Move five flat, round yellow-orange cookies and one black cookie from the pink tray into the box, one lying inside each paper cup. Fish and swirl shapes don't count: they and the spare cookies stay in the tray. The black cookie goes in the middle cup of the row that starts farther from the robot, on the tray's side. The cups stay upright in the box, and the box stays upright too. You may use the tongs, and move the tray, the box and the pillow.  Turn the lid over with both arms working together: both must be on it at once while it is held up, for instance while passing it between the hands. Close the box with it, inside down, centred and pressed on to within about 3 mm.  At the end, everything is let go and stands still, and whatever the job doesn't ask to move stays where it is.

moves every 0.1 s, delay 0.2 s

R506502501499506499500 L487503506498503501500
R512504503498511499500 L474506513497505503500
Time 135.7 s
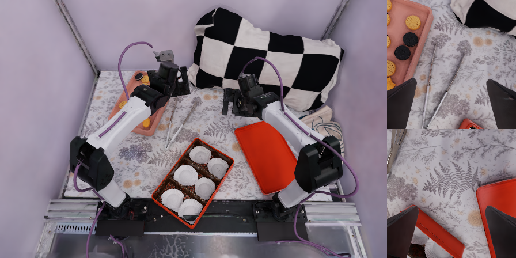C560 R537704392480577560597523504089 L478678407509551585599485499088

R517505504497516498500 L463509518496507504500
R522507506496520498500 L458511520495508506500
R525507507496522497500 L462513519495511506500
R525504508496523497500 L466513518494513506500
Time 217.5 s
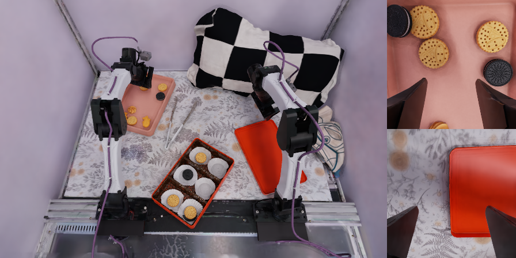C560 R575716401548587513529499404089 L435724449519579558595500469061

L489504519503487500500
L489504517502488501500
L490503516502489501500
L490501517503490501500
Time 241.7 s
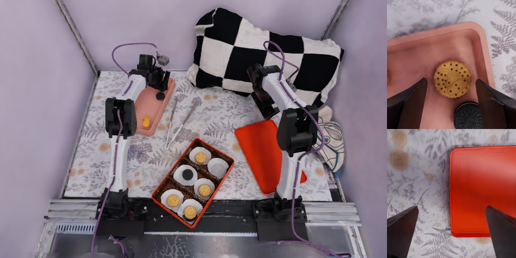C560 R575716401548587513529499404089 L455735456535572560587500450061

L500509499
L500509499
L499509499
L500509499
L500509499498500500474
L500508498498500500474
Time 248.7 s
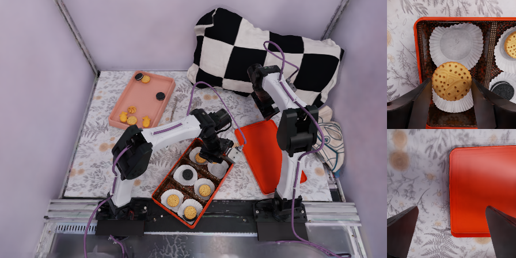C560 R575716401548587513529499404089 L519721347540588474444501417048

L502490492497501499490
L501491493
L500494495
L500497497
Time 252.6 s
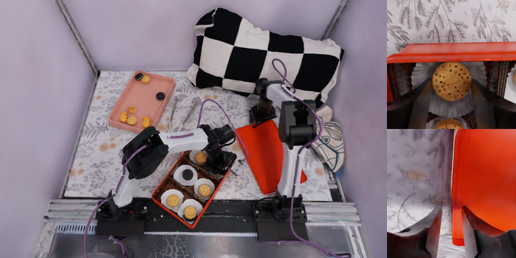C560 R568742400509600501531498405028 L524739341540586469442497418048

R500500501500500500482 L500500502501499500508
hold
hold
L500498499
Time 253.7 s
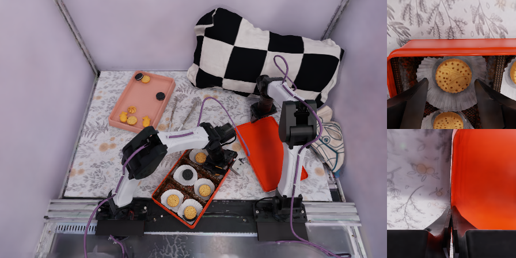C560 R567737402508600502532500405002 L524734342538587470443497418058

R501462486 L495462496
R501474485 L493475495
R501477488 L495477496
R501477492 L500477499
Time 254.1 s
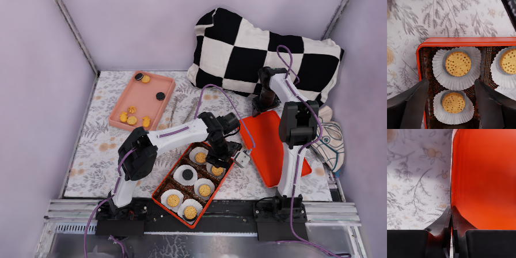C560 R567729403508600501532498405002 L525721342539587471443498418058

R501477493 L502476500502501497500
R501478495 L503476501502501496500
R501481498 L502477501502501496500
R500489500 L503478502502501496500
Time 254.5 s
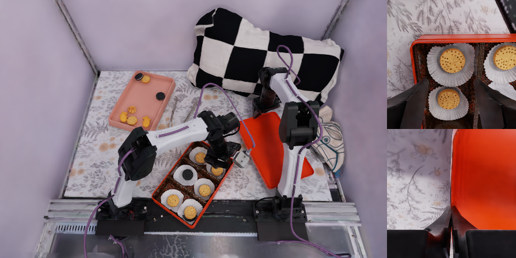C560 R568727400508600499532496405002 L524719341537588470443496418058

L503479502502501496500
R500506499 L504479502502501496500
R501506500 L504479502502501496500
R501506500 L504480502502501496500
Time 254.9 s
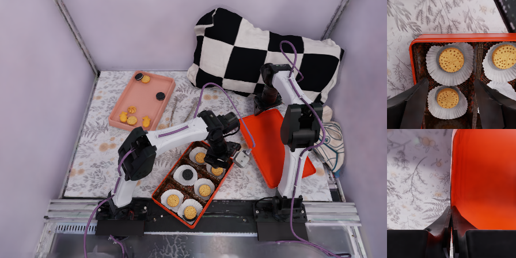C560 R568721400508600502532499405002 L524719341537588469443495418058

R501506500 L503483501502501496500
R500506500 L501488500501501497500
R501506500 L500493500
R501506500
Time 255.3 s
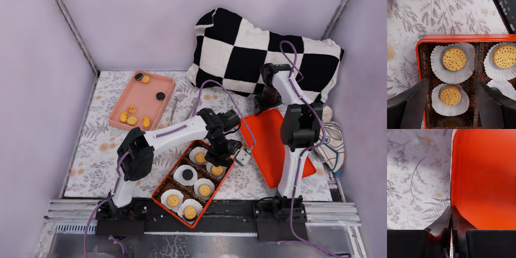C560 R568721400508600502532499405002 L525715342539587471443498418058

R501505500
R500505500 L500503500
R500505500 L501502500
R500504500 L501502500
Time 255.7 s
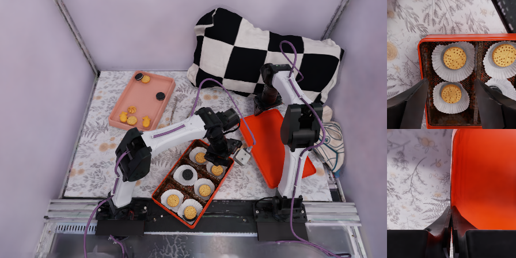C560 R568722400508600502532499405002 L525713342540587471443499418058

R500504501 L501502500
R500503501 L501502500
R500502501 L501502500
L501502499
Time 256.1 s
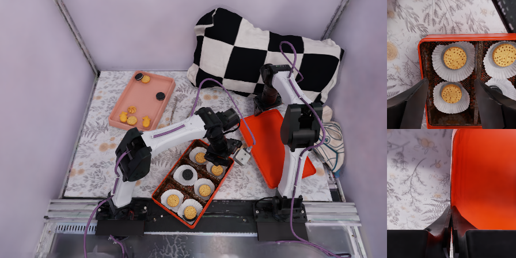C560 R568722400508600501532499405002 L525713342540587471442499418058

L501502499
L501502499
L500503499
L500502499
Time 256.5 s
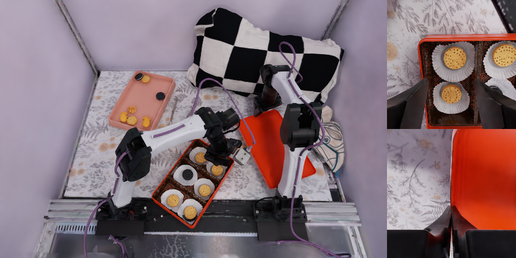C560 R568723400508600501532498405002 L525713342540587471443499418058

L499503499
L499503499
R499484503505500502499 L492499498495494502500
R498469505509501505499 L486496497491489503500
R498464506510501505499 L484495497489487503500
R496450508514501507499 L479492496487484504500
R495438508517501509499 L476488492485483504500
R494441505515500509499 L478486490487485503500
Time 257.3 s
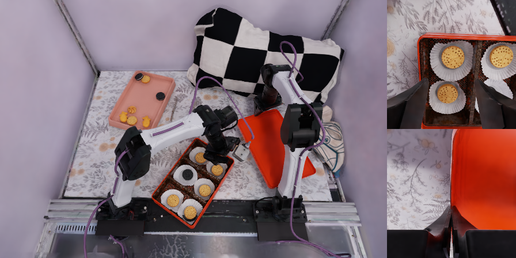C560 R568721401508600503532500405002 L523713343542585469449494414058

R494439501515500509499 L477485489486484503500
R493440499515499509499 L477486489485483504500
R493449497513499508499 L479489489486484504500
R492444496515499508499 L479488490485483505500
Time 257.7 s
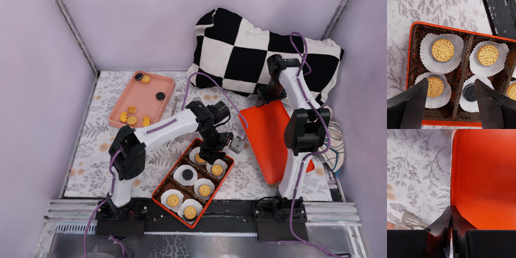C560 R568708403503599515530514406002 L518710343545582466462483409058

R492440495516499508499 L478488490484483505500
R492445495515499507499 L481488490485485504500
R492441494516499507499 L479488490484484504500
R491440492517499507499 L479487489483483505500
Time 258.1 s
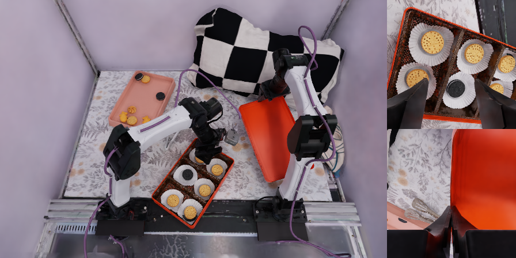C560 R567697403499597525529524407002 L513708342548579463477471407058

R491447492515499507499 L482488489485485505500
R490443490517499507499 L482487490484484505500
R489441489518499507499 L482488490484483505500
R489446491517499506499 L482489490485485504500
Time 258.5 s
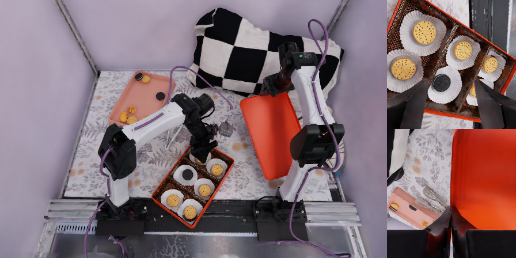C560 R566685401497594535529534410002 L509705342552576461491459409058

R488443489518499506499 L482488491484484504500
R487441487519499506499 L483487491483483504500
R486448488518498505499 L485488490485485504500
R483444486520498505499 L485488491484484505500
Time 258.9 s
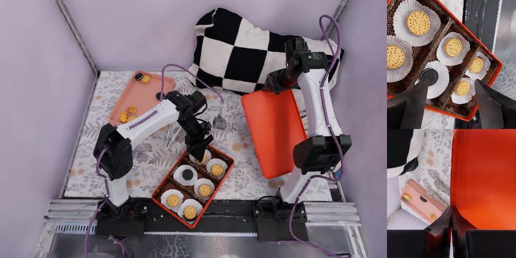C560 R565674398495589545527544414002 L505703343555573460506448414058

R483441485521498504499 L485487492483483504500
R485447489520498504499 L487488492484485504500
R485445490522499503499 L485488493483483504500
R485442490525500502499 L486486494481482504500
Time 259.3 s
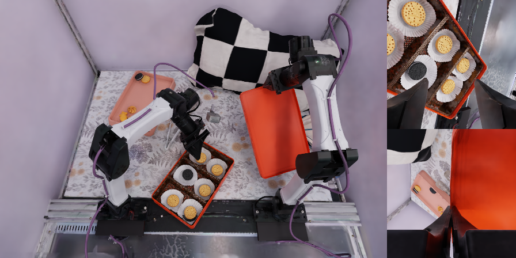C560 R562663393493583555526554420002 L501700343560570460520439424058

R488450495522500502499 L488488492484486504500
R487448496525501502499 L488487495483484504500
R488449498526502502499 L488486495481483504500
R483448502528502501499 L487484497479480504500
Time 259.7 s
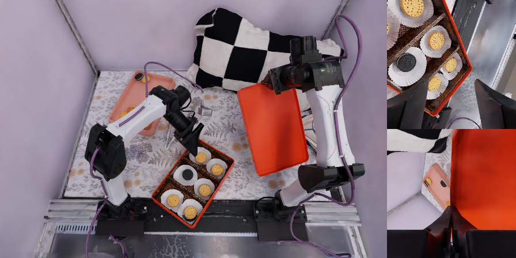C560 R558653388492575565527565429002 L498698344564566461533430436058

R480445504530502501499 L486483499478478505500
R481444509531503502499 L487483500477478505494
R481446513532504502499 L488482500476478504494
R480447517532504503499 L489483502475478504494
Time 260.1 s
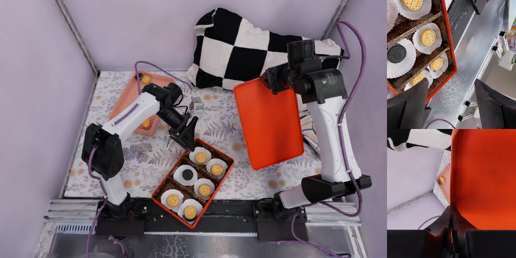C560 R553644386494563577528575441002 L495694347569562463546423455057

R477446519533504503499 L489483503475478504500
R474444520534504504499 L490482505475478504500
R473442520535505505499 L490482507475478503500
R471442518535506506499 L491481510475478503500
